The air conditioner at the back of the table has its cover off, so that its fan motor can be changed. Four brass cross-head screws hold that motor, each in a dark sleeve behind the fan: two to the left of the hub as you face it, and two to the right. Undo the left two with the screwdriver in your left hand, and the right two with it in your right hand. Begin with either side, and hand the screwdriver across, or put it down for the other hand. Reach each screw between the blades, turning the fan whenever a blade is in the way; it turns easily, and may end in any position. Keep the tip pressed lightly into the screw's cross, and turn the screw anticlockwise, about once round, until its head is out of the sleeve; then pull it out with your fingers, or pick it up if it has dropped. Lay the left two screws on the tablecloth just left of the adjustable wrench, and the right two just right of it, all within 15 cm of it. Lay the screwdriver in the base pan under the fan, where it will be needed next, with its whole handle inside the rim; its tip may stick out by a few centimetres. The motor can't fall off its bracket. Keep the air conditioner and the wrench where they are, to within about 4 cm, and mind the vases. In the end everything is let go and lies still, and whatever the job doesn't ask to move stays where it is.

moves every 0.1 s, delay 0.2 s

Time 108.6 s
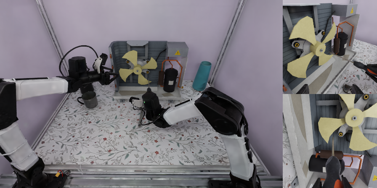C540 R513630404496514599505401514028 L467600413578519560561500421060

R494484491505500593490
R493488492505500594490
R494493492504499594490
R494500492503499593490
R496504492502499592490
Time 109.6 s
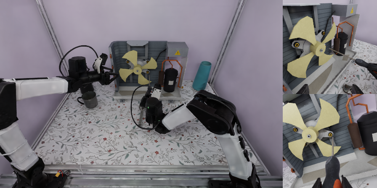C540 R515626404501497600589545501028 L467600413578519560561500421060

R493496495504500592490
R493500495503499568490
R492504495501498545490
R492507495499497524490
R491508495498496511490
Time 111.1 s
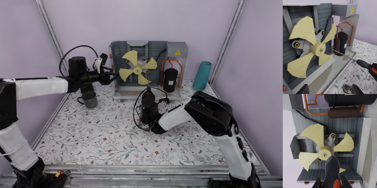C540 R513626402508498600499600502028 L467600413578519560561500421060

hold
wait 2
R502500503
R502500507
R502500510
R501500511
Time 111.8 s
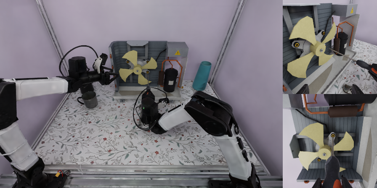C540 R512626402507498600499600502028 L467600413578519560561500421060

R502500511
R502499512
R501499512
R500499512
R500499512
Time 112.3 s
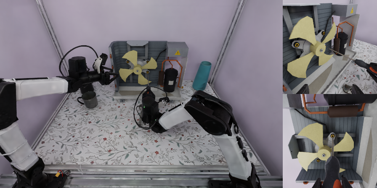C540 R513626404507498600499600502028 L467600413578519560561500421060

R500500510
R500500508
R499499507
R500499506
R500498506
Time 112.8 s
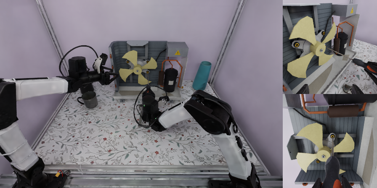C540 R513626406506498600499600502028 L467600413578519560561500421060

R501499505
R501500503
hold
hold
hold
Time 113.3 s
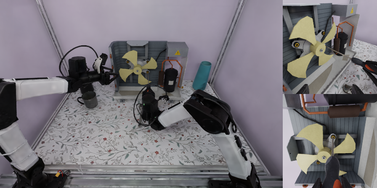C540 R513626407507498600499600502028 L467600413578519560561500421060

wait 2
R498499500
R496499500500498500490
R499499501
R502500503500500499490
R505501504
R506501504
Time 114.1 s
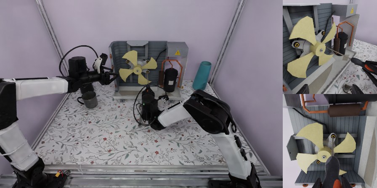C540 R512626408506498600498600502028 L467600413578519560561500421060

R504501504500500499490
R502500503
R502500502
R502500502
R502500501
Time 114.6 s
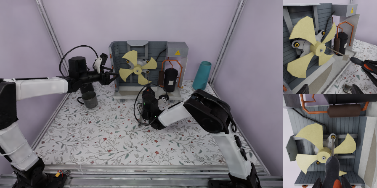C540 R513626409506498600499600502028 L467600413578519560561500421060

R502500501
R502500501
R502500501
R502500501
hold
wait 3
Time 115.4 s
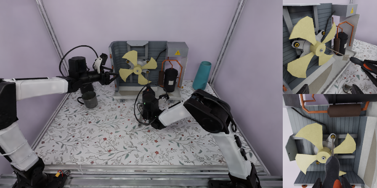C540 R513626409506498600499600502028 L467600413578519560561500421060

hold
R502500502500499501490
R502500505500498500490
R502500505500497478490
R501500503501496455490
R501500502501496435490
R501500501502495424490
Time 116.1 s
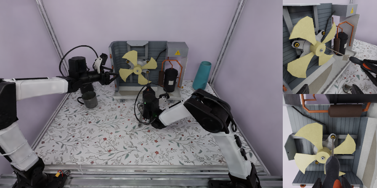C540 R513626410505498600507600502028 L467600413578519560561500421060

R500500501502494418490
R500500501501493415490
R499500501501493413490
R499500501500493412490
R499500501499493411490
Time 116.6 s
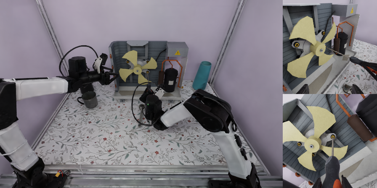C540 R514626409498494600579561505028 L467600413578519560561500421060

R498500501498492410490
R499501501497492410490
R499502501497492410490
R500503501497492410490
R500505501497492410490
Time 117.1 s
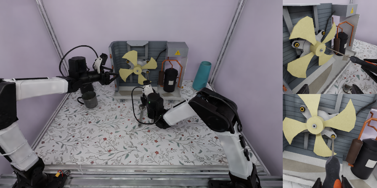C540 R513625409492499600594468507028 L467600413578519560561500421060

R500505501496492410490
R500505501496493410490
R500505501496494410490
R501506501496494410490
R498506495496497432490
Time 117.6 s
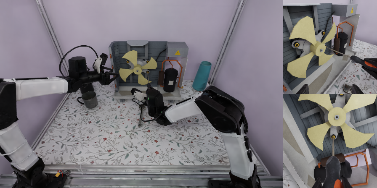C540 R513625409491508599524403510028 L467600413578519560561500421060

R497506490495499454490
R497506490496500474490
R497506487496500485490
R499506485496500490490
R500506482496501493490
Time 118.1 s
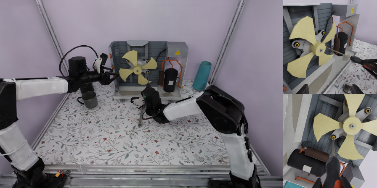C540 R512625409496512599462408509028 L467600413578519560561500421060

R500506480496501494490
R500506478496501495490
R502505481496500496490
R503498482
R503490483
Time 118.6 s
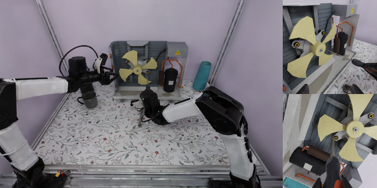C540 R511628406496515599455412512028 L467600413578519560561500421060

R502486483501501503490
R501483485502501504490
R501483488502501504490
R502484490502501504490
R502484490502501504490
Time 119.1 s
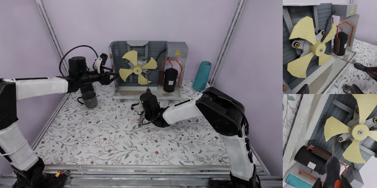C540 R512630403497518598452414514028 L467600413578519560561500421060

R502485490502501504490
R501485491502500504490
R500489495502500504490
R500496498
R501503500
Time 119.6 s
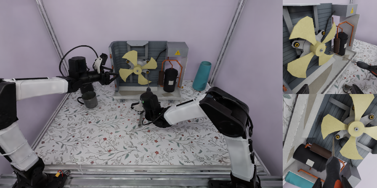C540 R512626401497516599454412513028 L467600413578519560561500421060

R500505501
R499504501
R499502501
R499502501
R499502501
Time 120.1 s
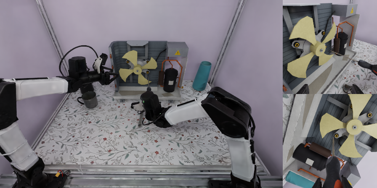C540 R513626401497516599455412513028 L467600413578519560561500421060

R499502501
R499503501
R499503501
R499504501
R499504501
R499504501
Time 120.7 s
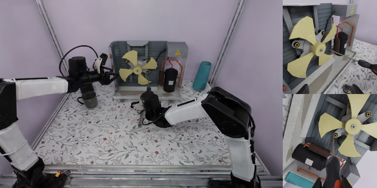C540 R512625401497515599456411512028 L467600413578519560561500421060

R499504501499501523490
R499504500500503546490
R498502500500504567490
R498502499501504579490
R497501500501504584490
R498500501502505588490
R498499501502505589490
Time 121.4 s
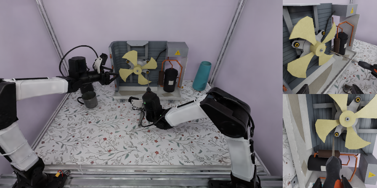C540 R512626400494512599510401513028 L467600413578519560561500421060

R499498501502505590490
R500497501502505590490
R501496500502505591490
R501496500502506591490
R502497500502506590490
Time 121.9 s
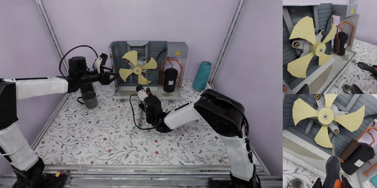C540 R512626401493505600589456509028 L467600413578519560561500421060

R501498507505505573490
R499496514509505556490
R498487516510504543490
R500475515510503536490
R504462509508502532490
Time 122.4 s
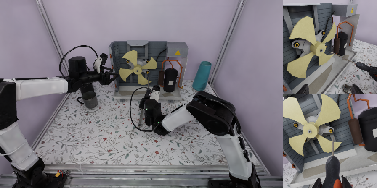C540 R512629402499499600592539501028 L467600413578519560561500421060

R507455507507502530490
R506452505505501528490
R503446503505501528490
R498439503504500528490
R495439503504500527490
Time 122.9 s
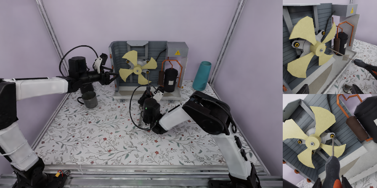C540 R513625404503494600574567502028 L467600413578519560561500421060

R492447502502500526490
R489454500502499525490
R487455500502499525490
R484454498503499526490
R481453498503499526490
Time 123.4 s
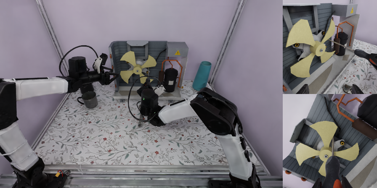C540 R511613406508493599551586502028 L467600413578519560561500421060

R480454497503498526490
R484462497503498519490
R490472497502498513490
R500486497502498512490
R507496497502498514490
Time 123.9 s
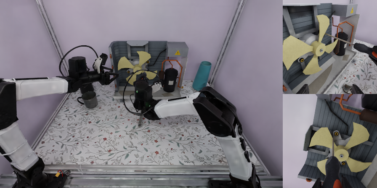C540 R506604407511494599527596503028 L467600413578519560561500421060

R507496497502498511490
R511500496501498511490
R510498496502498511490
R511496496502498512490
R510491497502498511490
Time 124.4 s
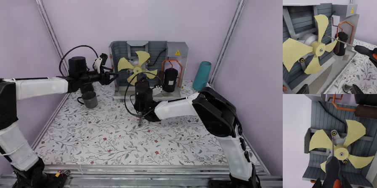C540 R507608406511495599515599504028 L467600413578519560561500421060

R509487496502498510490
R509483494503498510490
R508482492503498510490
R508481491503498511490
R507481490503498511490
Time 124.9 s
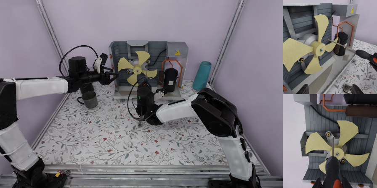C540 R509612404511496599505600503028 L467600413578519560561500421060

R505481491502499508490
R504481493502499506490
R503481496502499504490
R503482497
R503482497
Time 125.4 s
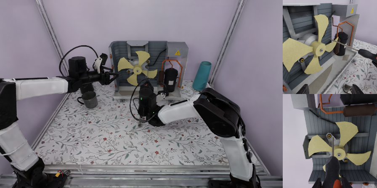C540 R511612403511496599496600505028 L467600413578519560561500421060

R503483496
R503484497
R502489498
hold
R498506501498500497490
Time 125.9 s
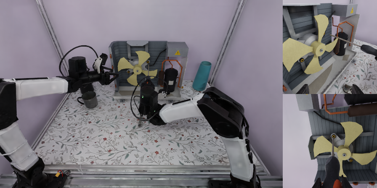C540 R512607402511494599492599507028 L467600413578519560561500421060

R498509501498500496490
R498508501498500497490
R498507501498500497490
R498507501
R499505501
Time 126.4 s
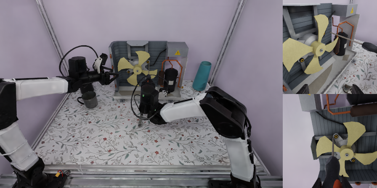C540 R512606402511494599492599507028 L467600413578519560561500421060

R499504501
R499503501
R499503501
R499503501
R499503505
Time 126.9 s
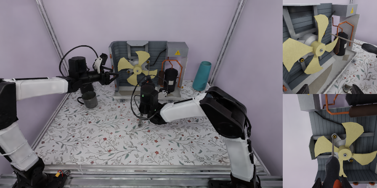C540 R512607402511495599494600506028 L467600413578519560561500421060

R498503508
R497503511
R495501512
R497497512
R499493512
R500493513
R499494513
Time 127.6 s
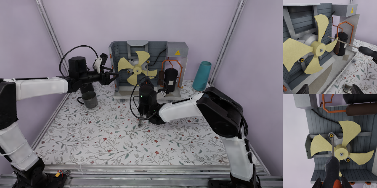C540 R511609404510496599496600504028 L467600413578519560561500421060

R499495512
R499496510
R499495508
R499494507
R499494506502500502490
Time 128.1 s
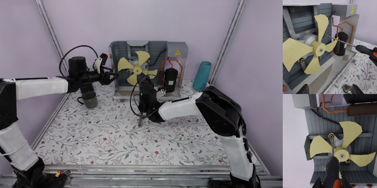C540 R511609406510496599496600504028 L467600413578519560561500421060

R500494506502500502490
R500494506502500502490
R500493505502500503490
R500494503
R500496501
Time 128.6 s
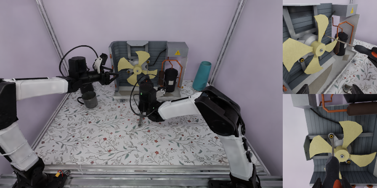C540 R511609407510496599496600505028 L467600413578519560561500421060

R499498499
hold
hold
R498499499500499501490
R497500499500498500490
R499500501
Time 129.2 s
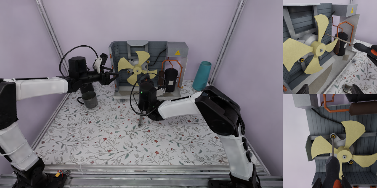C540 R511608408510495599495600506028 L467600413578519560561500421060

R502500503500500500490
R506500505
R507500505
R506500505
R503500504
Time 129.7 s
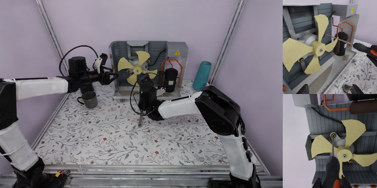C540 R511608409509495599495600506028 L467600413578519560561500421060

R501500502
hold
hold
R501500502
hold
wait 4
